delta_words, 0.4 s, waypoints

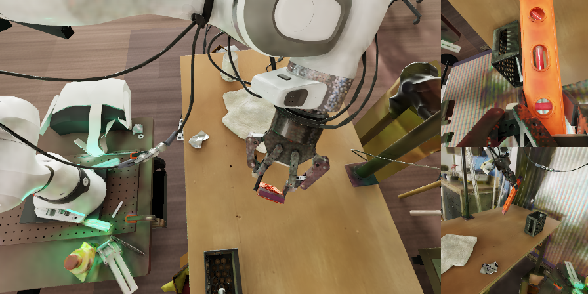R 86 420 124, -22 81 -54, 92 0 -38, 43. Camera 825, -1 89 45, 100 1 0

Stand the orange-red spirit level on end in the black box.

R left 83 up 35 near 84 tipnear 30 ccw 21 tipleft 6 close 40
